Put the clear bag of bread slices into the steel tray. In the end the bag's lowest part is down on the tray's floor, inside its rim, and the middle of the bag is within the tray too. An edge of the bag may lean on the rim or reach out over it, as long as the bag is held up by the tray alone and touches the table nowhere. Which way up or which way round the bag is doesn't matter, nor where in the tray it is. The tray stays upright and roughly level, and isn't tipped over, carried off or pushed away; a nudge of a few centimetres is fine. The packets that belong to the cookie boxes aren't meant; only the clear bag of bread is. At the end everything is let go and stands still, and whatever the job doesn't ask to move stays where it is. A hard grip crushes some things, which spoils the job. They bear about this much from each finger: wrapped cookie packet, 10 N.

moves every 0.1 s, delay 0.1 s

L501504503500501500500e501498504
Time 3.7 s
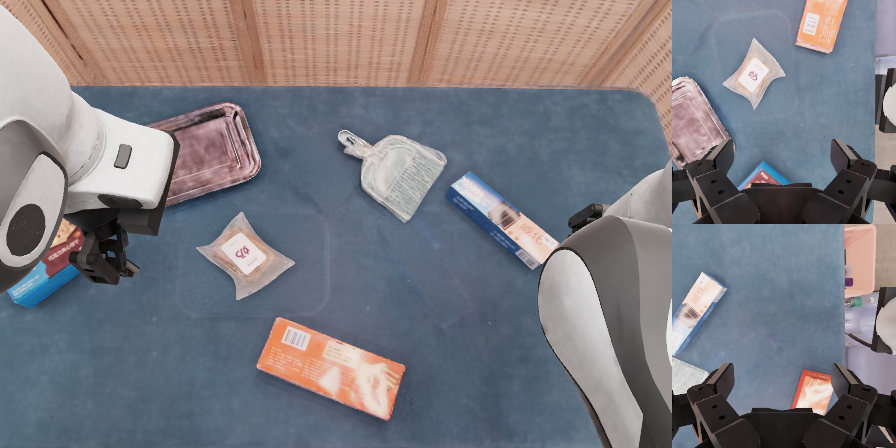C568 R567639282500600496489496401085e553551168 L445636300502600500488501401085e428551184

L504514512500505501500e502492517
L508530523500510501500e505485535
L513546531500513502500e508481553
L516557533500516502500e511482564
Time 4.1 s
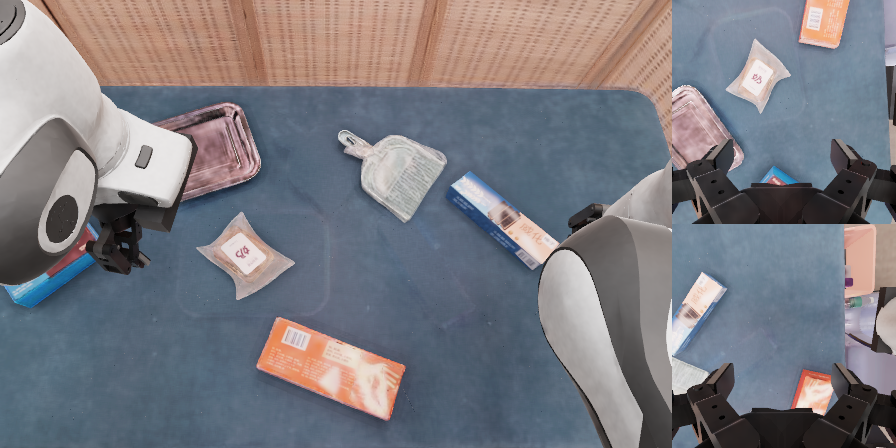C568 R567639282500600496489496401085e553551168 L448647308500600500476500403085e430548196

L518564530500518501500e513487570
L519569525500519500500e514493573
L519569518500518500500e514500572
L519565511500517499500e514506566
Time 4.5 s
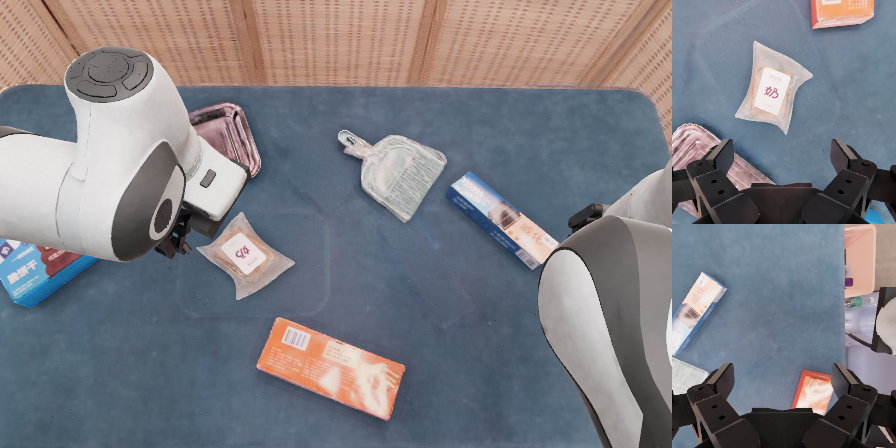C568 R567639282500600496489496401085e553551168 L456676317499600500450499414085e436544223

L516556505500515499500e512510555
L511543501500511499500e509510541
L508524500500506499500e506507523
L504507500e502502507
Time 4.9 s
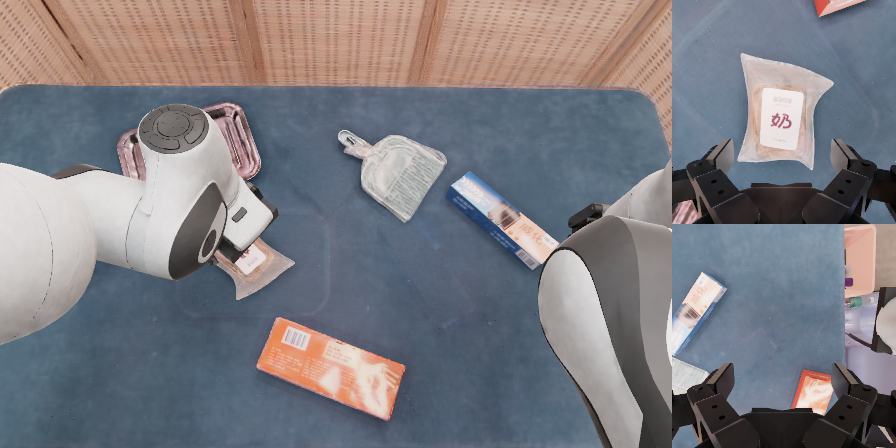C568 R567639282500600496489496401085e553551168 L461695318500600500436500423085e440547241

hold
hold
hold
hold
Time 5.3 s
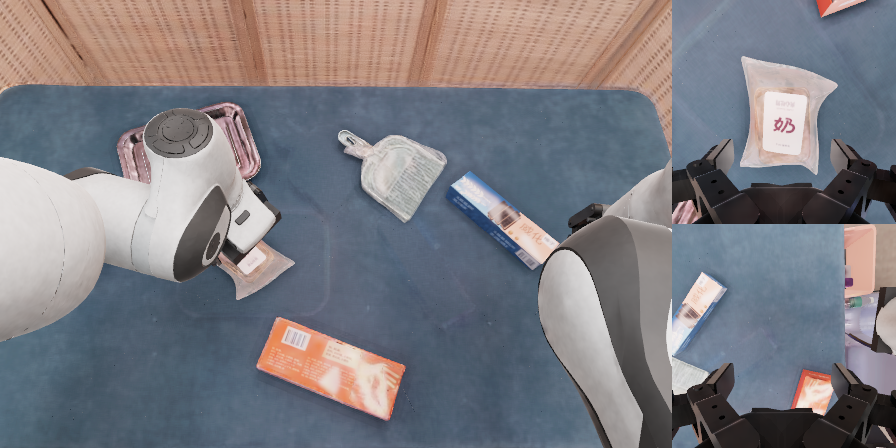C568 R567639282500600496489496401085e553551168 L461694318500600500436500423085e440548244

L500514499
L501526499500499500500
L501531500
L501520502
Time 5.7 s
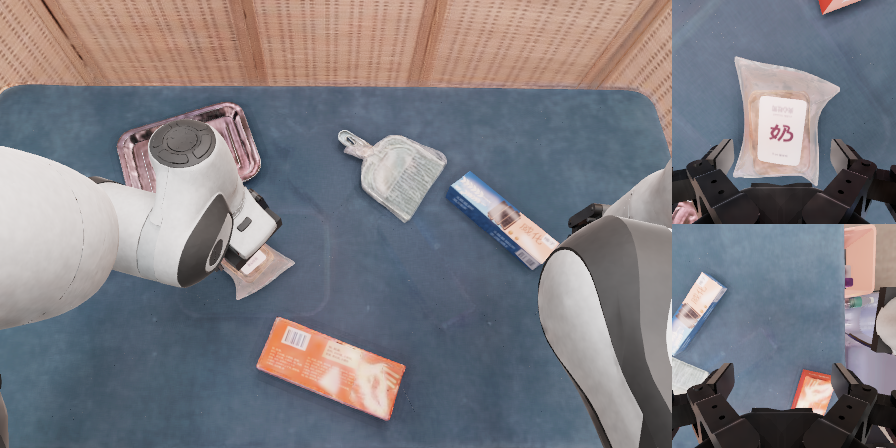C568 R567639282500600496489496401085e553551168 L461703317500600499436500423085e441550248

L501511502
L501511501
L501514501
L501512502
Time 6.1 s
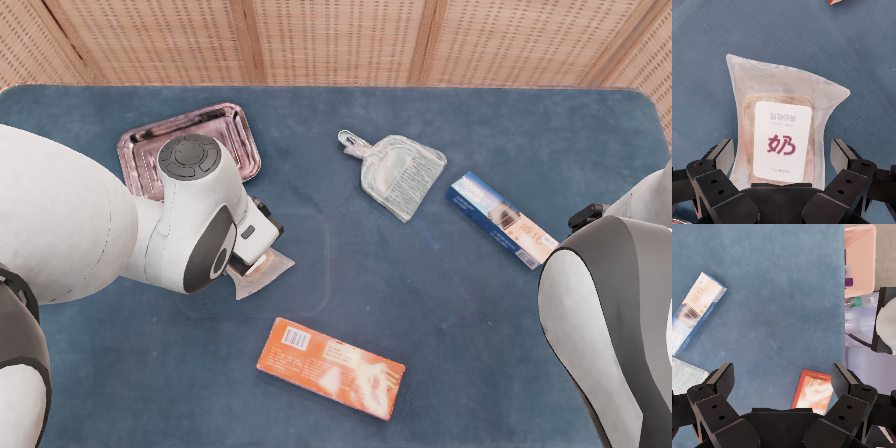C568 R567639282500600496489496401085e553551168 L461708317500600499436500423085e442553254

L501508502
L501507501
L500505501
L500505501
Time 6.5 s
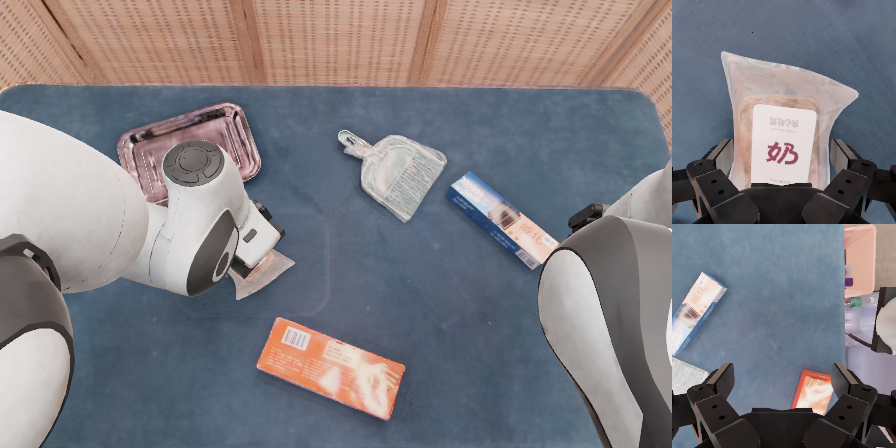C568 R567639282500600496489496401085e553551168 L461710317500600499436500423085e443554258

L501506501
L501507501
L501504501501499501476
L500500501501499501476
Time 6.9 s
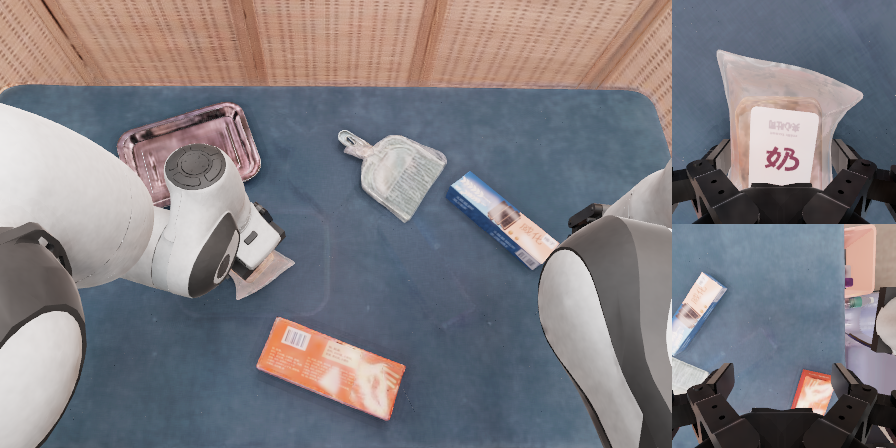C568 R567639282500600496489496401085e553551168 L461712318500600500437500422082e444555259

L501499500500500500480
L500500500500500500490
hold
hold
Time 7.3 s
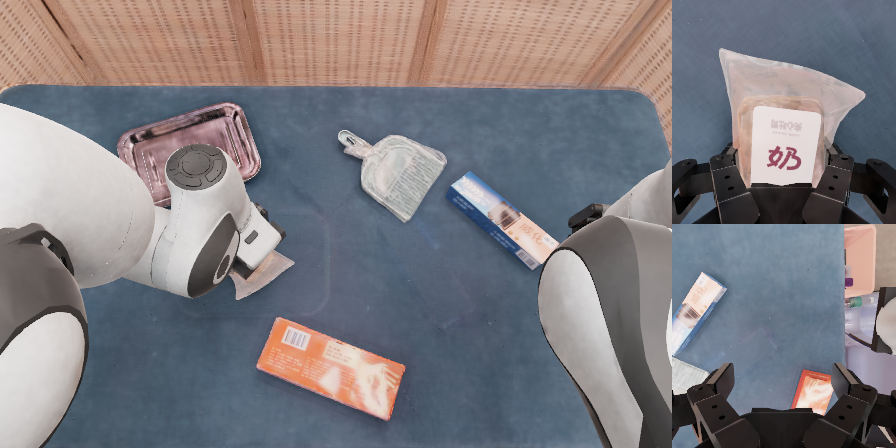C568 R567639282500600496489496401085e553551168 L461712318500600500437500422061e444555259

hold
L501489500
L500477500
L498460502
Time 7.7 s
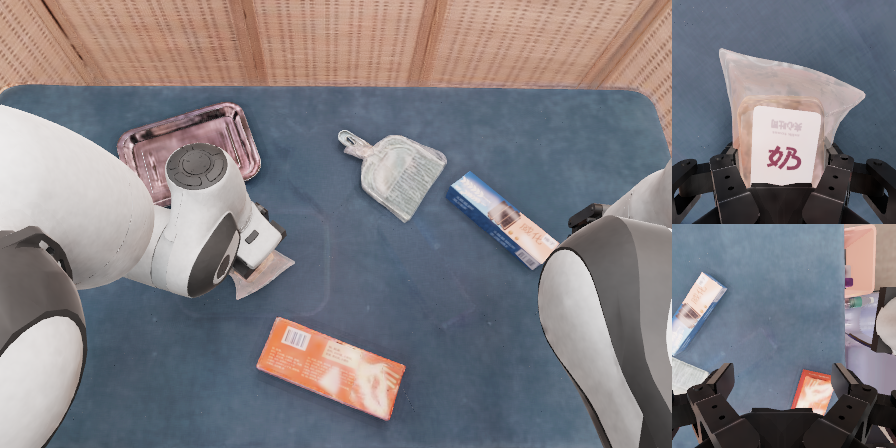C568 R567639282500600496489496401085e553551168 L461708318500600500437500423061e443553255

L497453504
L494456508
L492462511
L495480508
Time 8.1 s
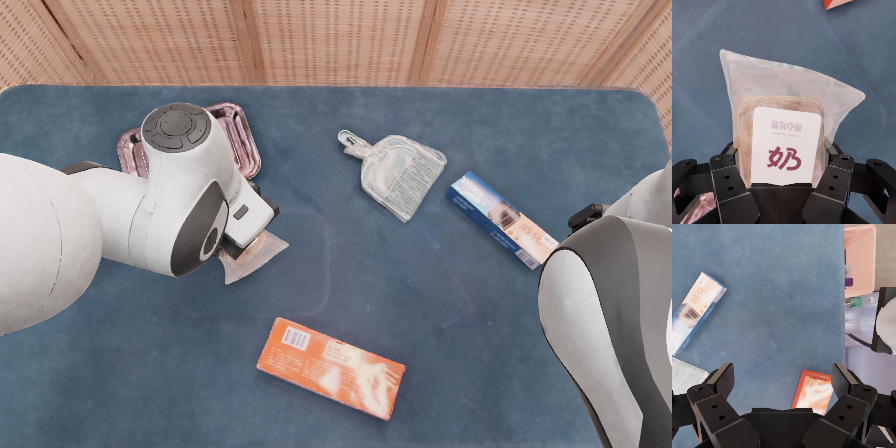C568 R567639282500600496489496401085e553551168 L459690321499600501437500422061e440547242

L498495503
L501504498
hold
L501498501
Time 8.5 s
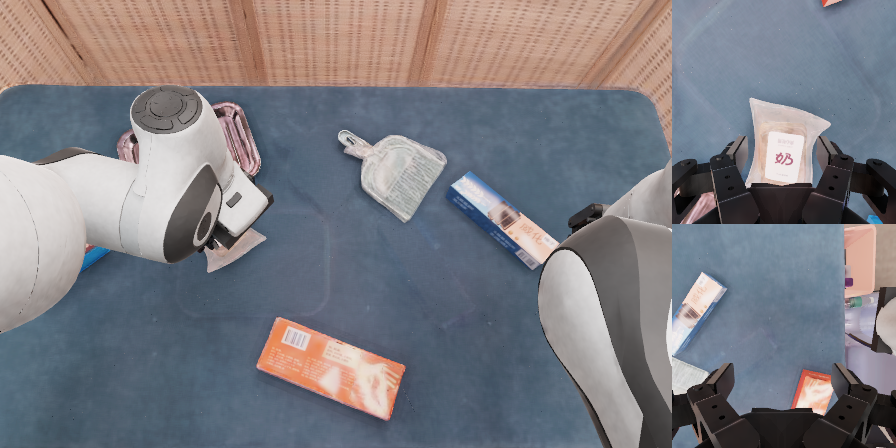C568 R567639282500600496489496401085e553551168 L459689322499600500437499422061e439547240

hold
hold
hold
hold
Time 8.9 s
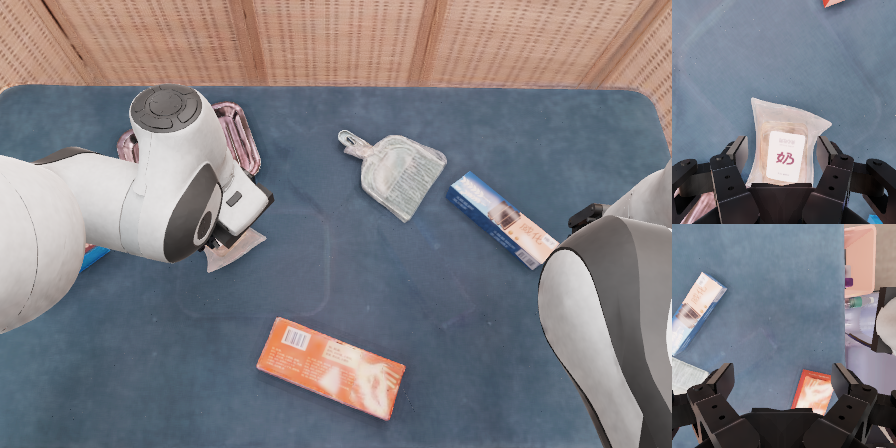C568 R567639282500600496489496401085e553551168 L459689322500600500437500422061e439547241

hold
L491508507500501500524
L481516513500501500524
L475523519500501500521
L478523518500502500511
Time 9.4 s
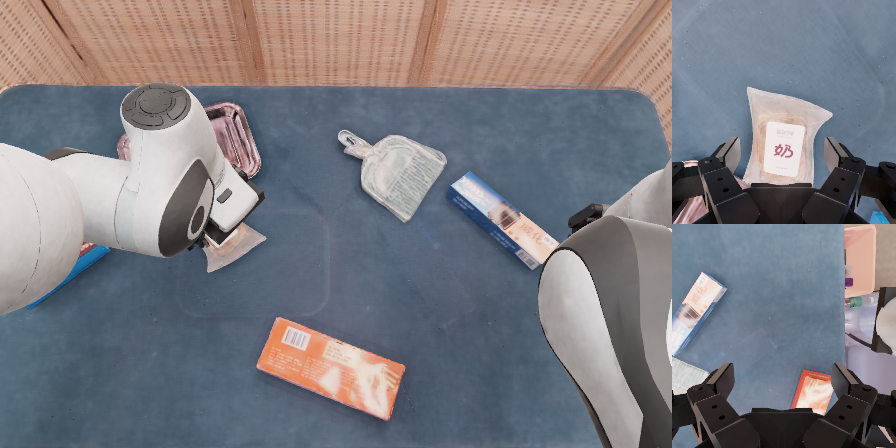C568 R567639282500600496489496401085e553551168 L454693325500600500436500423079e439548245

L488524513
L493525508
L496521504
L498516503
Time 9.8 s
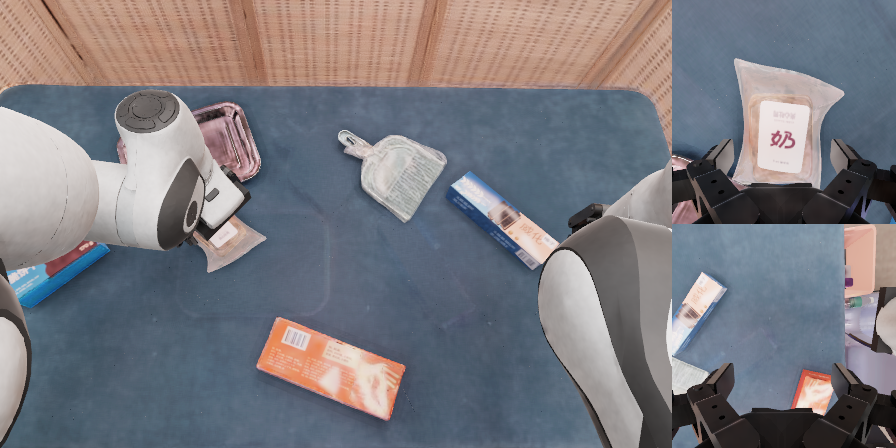C568 R567639282500600496489496401085e553551168 L449704329500600499435499424085e439553256

L498512502
L500513501
L500512501
L500509501
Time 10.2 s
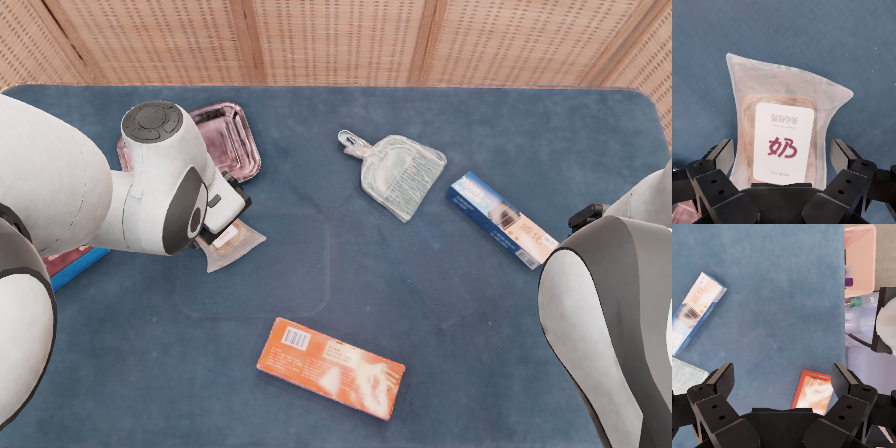C568 R567639282500600496489496401085e553551168 L448708330500600499435499424085e439556260

L500508501
L500505502
L500506502
L500507501
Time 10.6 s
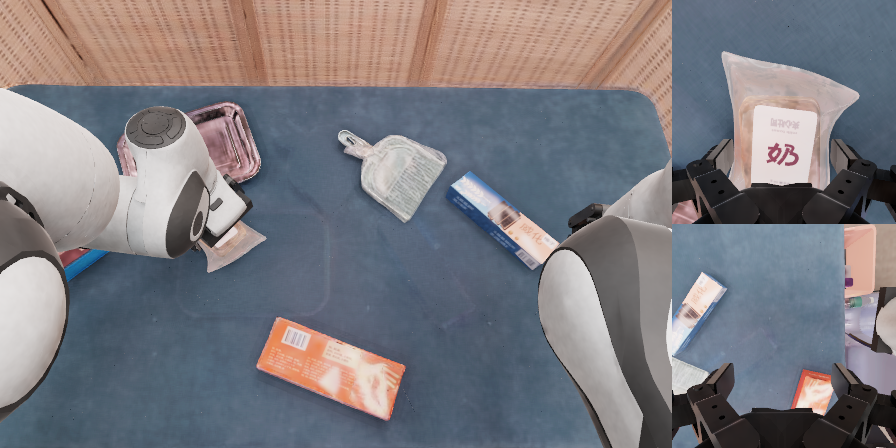C568 R567639282500600496489496401085e553551168 L448710330500600500435499424085e440557263

L500507500
L500504501501501500476
L500500502500501500476
L500500501500500500480
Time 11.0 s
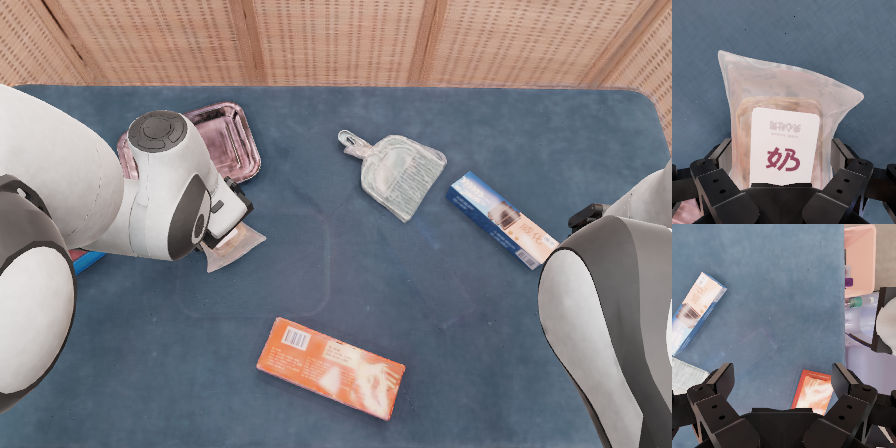C568 R567639282500600496489496401085e553551168 L448712330500600500434500425072e440558264

L500500500500500500490
hold
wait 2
L499489500
L499477500
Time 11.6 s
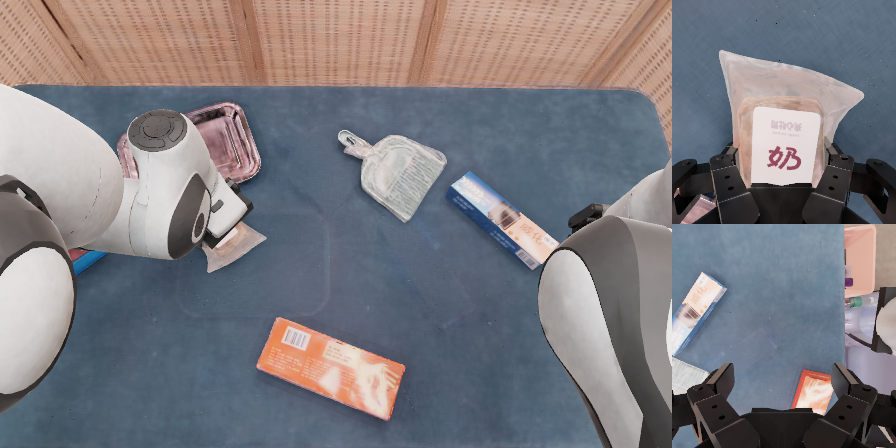C568 R567639282500600496489496401085e553551168 L448712330500600500434500424061e439557263

L498459503
L498453505
L495456509
L494463513
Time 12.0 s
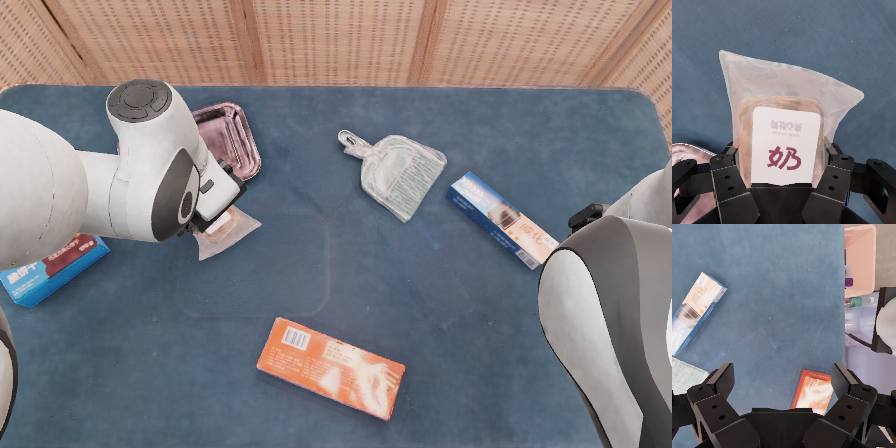C568 R567639282500600496489496401085e553551168 L447694332500600500434500424061e438551252

L496480509
L499494503
L501503498
hold
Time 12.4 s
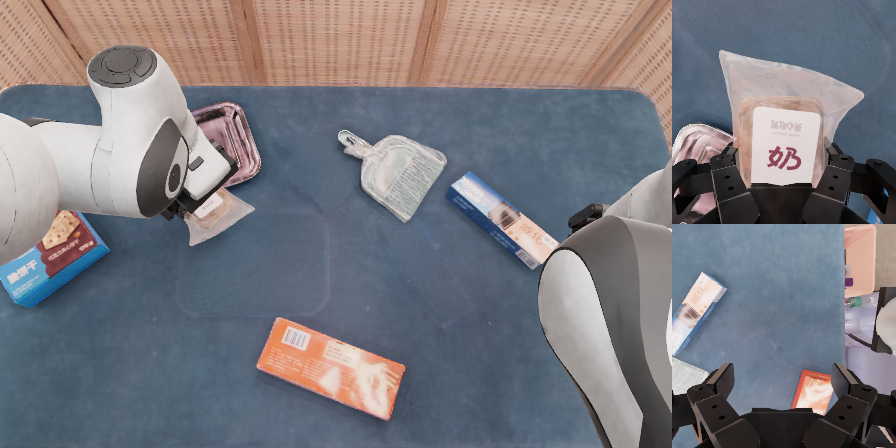C568 R567639282500600496489496401085e553551168 L446689334500600500434499424061e437549248

L501498502
L501498501
hold
hold
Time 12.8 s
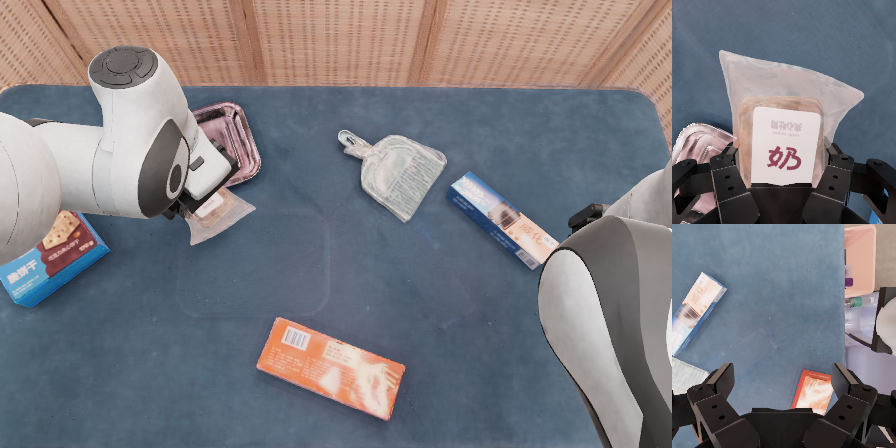C568 R567639282500600496489496401085e553551168 L446689334500600500434500425061e437549248

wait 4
L497501508500502500500e500502506
L491502529500507500500e498509521
L482506554500513500500e496519540
L473511570499516500500e492528553
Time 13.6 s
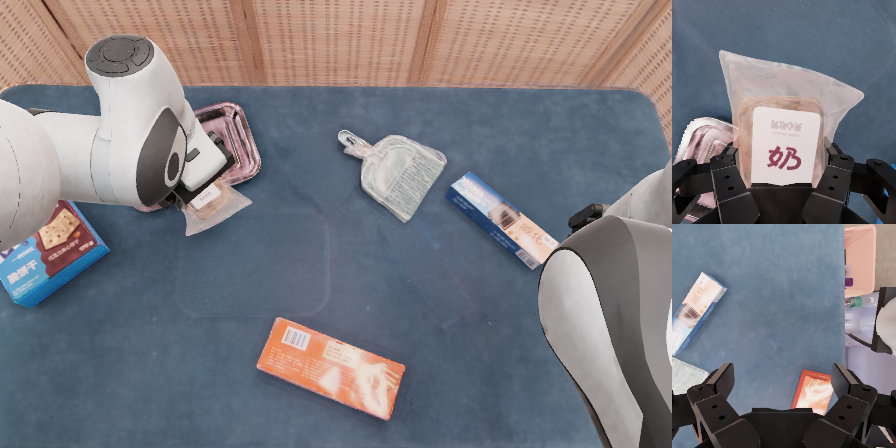C568 R567639282500600496489496401085e553551168 L443689345500600501427500432061e436553255

L470514568499516500500e489532552
L473513555499514500500e488529541
L483509533500509500500e491519524
L495504512500503500500e495508509
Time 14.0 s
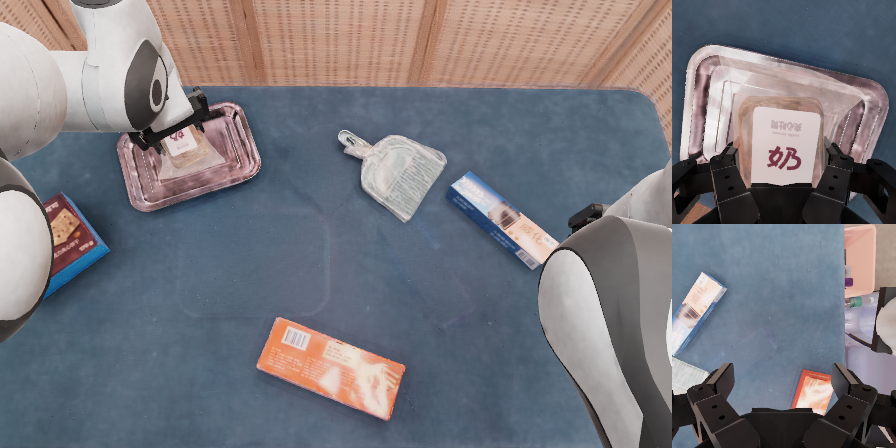C568 R567639282500600496489496401085e553551168 L432695368500600500415500448061e433562270

L501500501
hold
hold
hold
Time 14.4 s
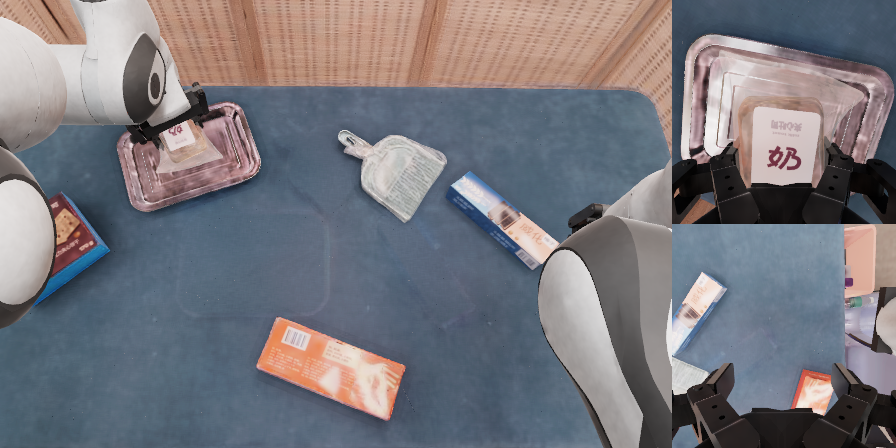C568 R567639282500600496489496401085e553551168 L432694368500600500415500448061e432564272

hold
hold
L500514500
L500526500
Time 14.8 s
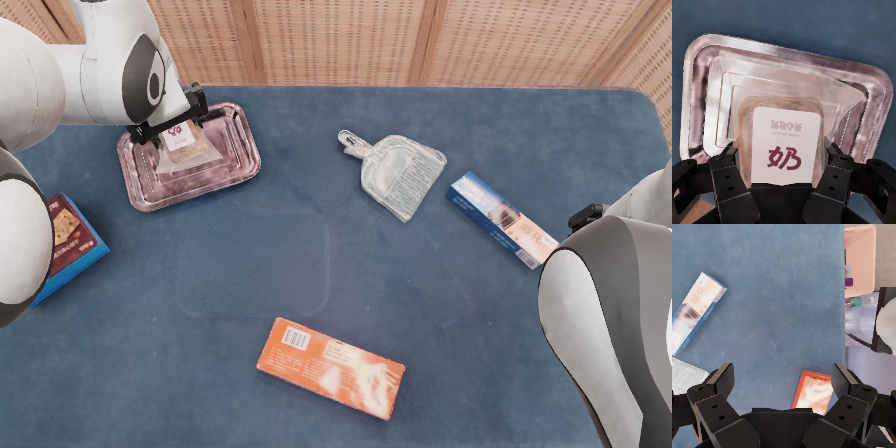C568 R567639282500600496489496401085e553551168 L432695368500600500415500448061e432565273

L500530502
L500520503
L499510502
L499510501
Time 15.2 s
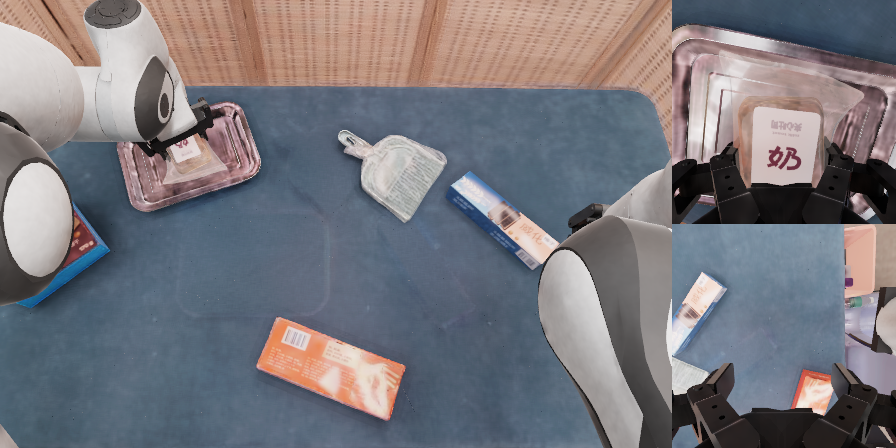C568 R567639282500600496489496401085e553551168 L432705368500600500415500448061e432569277

L500512501
L500511501
L499507502
L499506501
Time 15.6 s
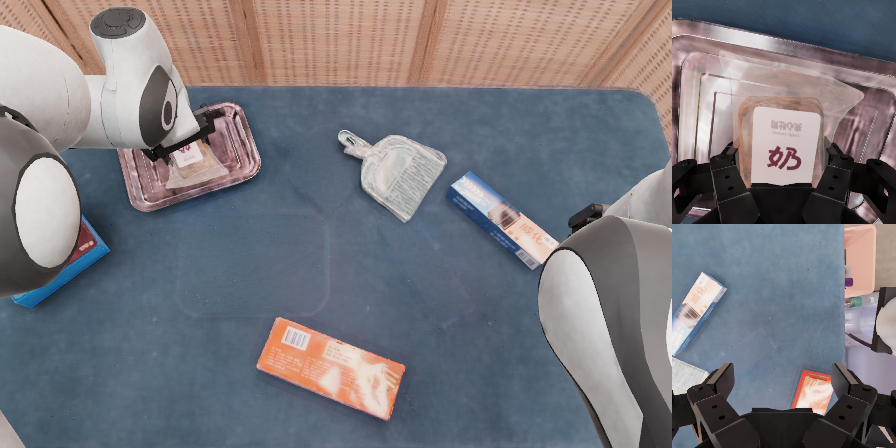C568 R567639282500600496489496401085e553551168 L432709368500600500415500448061e432571279

L499505502
L500506501
L500506501
L499504501500500500524
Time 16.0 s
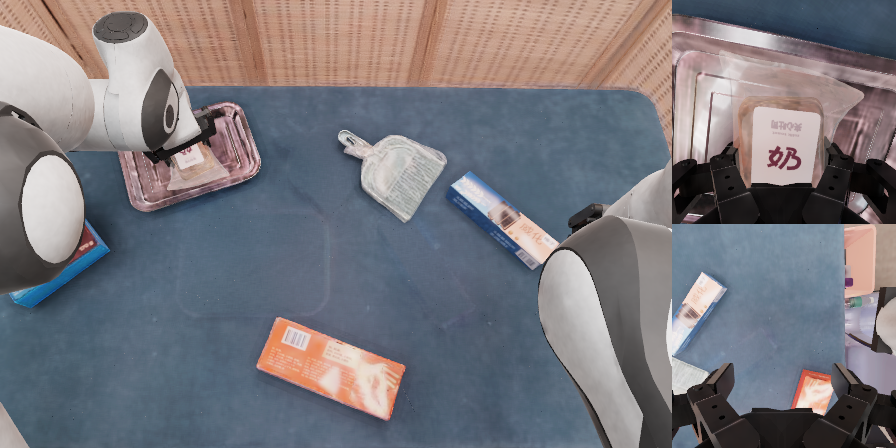C568 R567639282500600496489496401085e553551168 L432711368500600500415500448061e431572280

L499501502500500500524
L499501501500500500521
L500500500500500500511
hold
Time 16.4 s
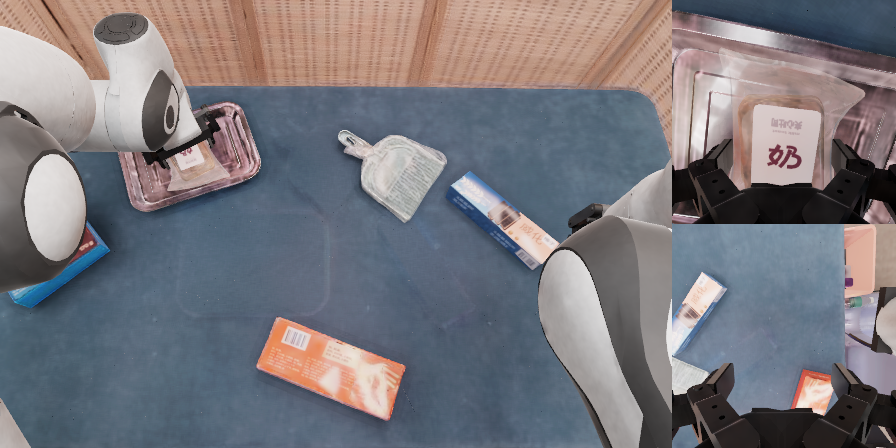C568 R567639282500600496489496401085e553551168 L432712368500600500415500448085e431572280

hold
hold
L500482500
L500465500
L500447499
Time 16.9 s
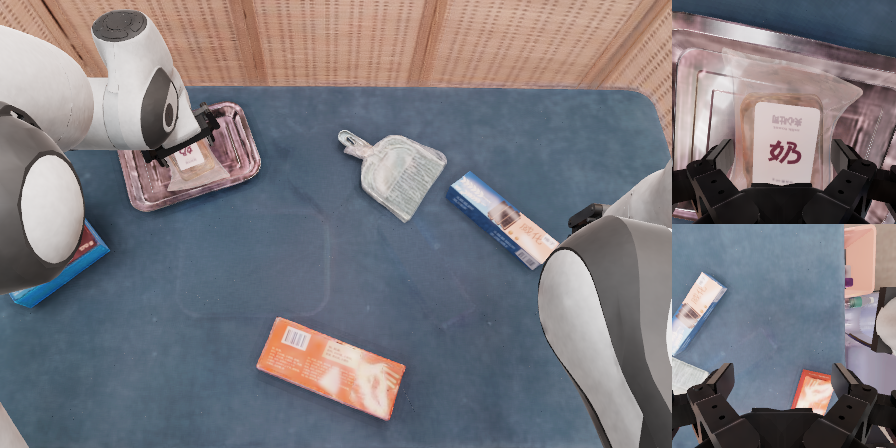C568 R567639282500600496489496401085e553551168 L432705369500600500415500448085e432569277

L501446498
L501471498
L501494498
L500508499
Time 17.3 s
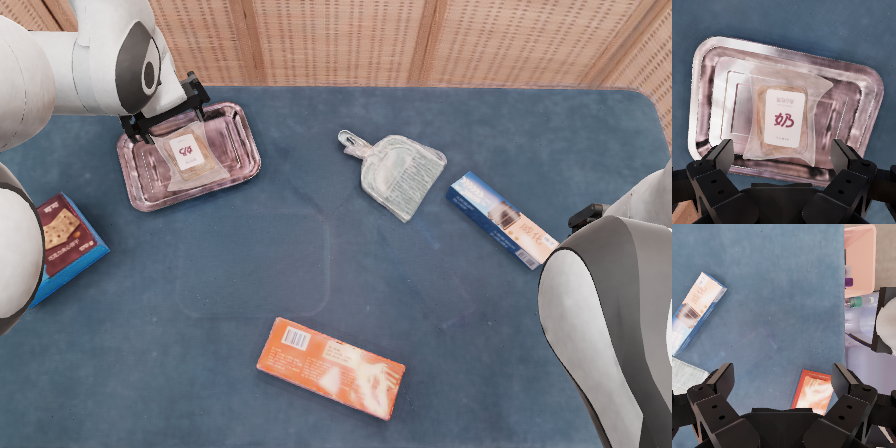C568 R567639282500600496489496401085e553551168 L432691368500600499415499448085e432562270

L500503502
L500498502
hold
hold
